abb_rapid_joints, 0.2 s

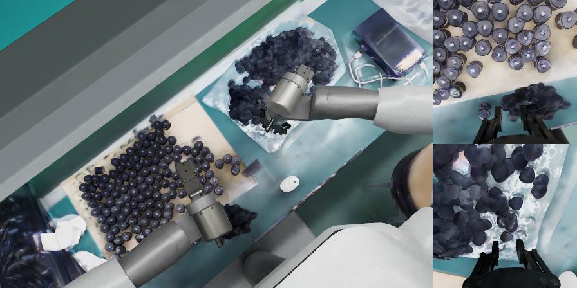R joints 19 49 -49 -102 143 -20 -78, 317 -245 23, 0 0 -100, -94 -33 0, 26. L joints -63 28 104 -113 -141 10 75, 237 38 61, 6 -2 -100, -24 -97 0, 27. Camera 193 45 1054, 17 -14 -98, -64 -77 0
T_ROB_R: MoveAbsJ [19.3,48.5,-48.8,-102.3,142.5,-20.4,-78.5], vmax, fine, tool0;
T_ROB_R: g_MoveTo 26.3;
T_ROB_L: MoveAbsJ [-63.2,28.2,103.8,-112.9,-141.5,9.8,74.9], vmax, fine, tool0;
T_ROB_L: g_MoveTo 26.8;

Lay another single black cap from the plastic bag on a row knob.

T_ROB_R: g_MoveTo 25.9;
T_ROB_L: MoveAbsJ [-64.1,22.0,103.4,-108.6,-140.5,13.4,74.2], vmax, fine, tool0;
T_ROB_L: g_MoveTo 32.0;
